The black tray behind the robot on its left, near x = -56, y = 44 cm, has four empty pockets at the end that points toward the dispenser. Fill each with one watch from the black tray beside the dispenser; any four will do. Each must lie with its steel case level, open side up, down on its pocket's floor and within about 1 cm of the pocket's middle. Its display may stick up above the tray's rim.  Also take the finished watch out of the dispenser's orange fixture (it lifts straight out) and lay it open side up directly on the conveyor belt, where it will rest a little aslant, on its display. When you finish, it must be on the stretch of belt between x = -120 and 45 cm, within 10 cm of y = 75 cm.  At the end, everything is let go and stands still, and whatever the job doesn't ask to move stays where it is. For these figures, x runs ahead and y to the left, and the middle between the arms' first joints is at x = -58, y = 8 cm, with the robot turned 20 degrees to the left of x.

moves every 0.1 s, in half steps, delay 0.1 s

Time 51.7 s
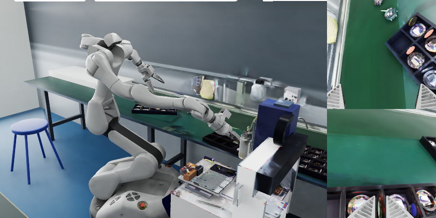C520 R612693639573565521548472417013e467624639 L492664815561579508443550435119e365558788

R500498500500500500487
R500498500500500500487
hold
hold
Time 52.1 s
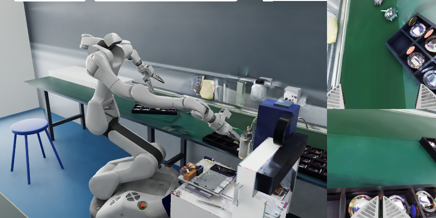C520 R612692639574564521549472417003e467624639 L492664815561579508443550435119e365558788

hold
R496480502
R492456504
R492436504
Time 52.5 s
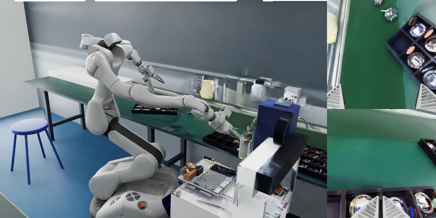C520 R612689639574564521548472417002e466624638 L492664815561579508443550435119e365558788

R494428500
R479436531500496500498
R464440565500492500498
R440476600500484502498
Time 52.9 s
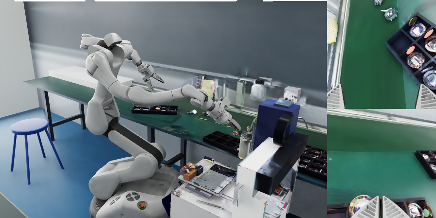C520 R610674644573564523550472418002e463626634 L492664815561579508443550435119e365558788

R428502617500480502498
R423514623500480502498
R423514623500482502498
R423514625500482502498
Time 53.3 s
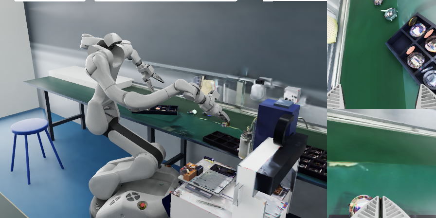C520 R597672667570564532560473425002e457634633 L492664815561579508443550435119e365558788

R423514627500482502498
R425510627500482502498
R427508627500482500498
R427506625500482500498
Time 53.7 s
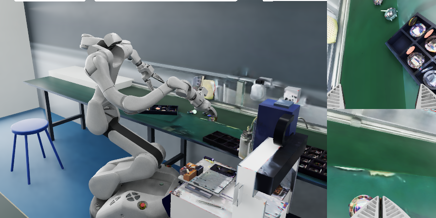C520 R582673693564565541569473433002e452640637 L492664815561579508443550435119e365558788

R427506627502482502498
R429504625502482502498
R429504625500482500498
R429504625500482500498e484516549
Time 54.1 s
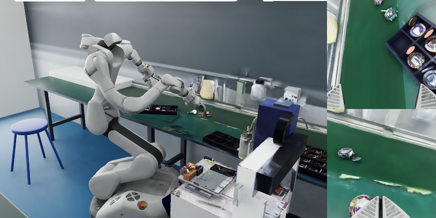C520 R568674718558565549578474443002e449643643 L492664815561579508443550435119e365558788

R429502627502482500498e486514554
R423502633502480502498
R427502629502480500498
R431498626502482500498
